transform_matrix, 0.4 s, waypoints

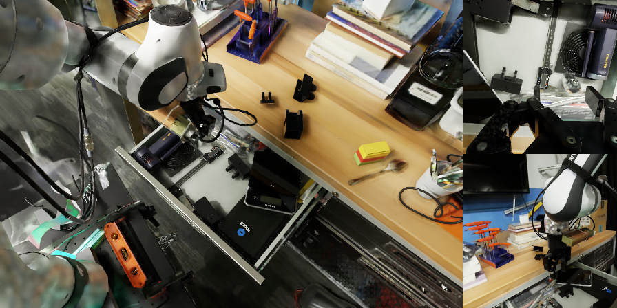R 430 175 391, -2 0 -100, -33 94 1, 62. Camera 287 -242 1052, 25 40 -88, 83 -55 -2
matrix: -0.945 -0.327 -0.023 0.430 -0.328 0.945 0.003 0.175 0.020 0.011 -1.000 0.391; gripper: 0.062

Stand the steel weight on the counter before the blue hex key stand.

matrix: -0.889 -0.457 0.001 0.456 -0.457 0.889 0.004 0.242 -0.003 0.003 -1.000 0.291
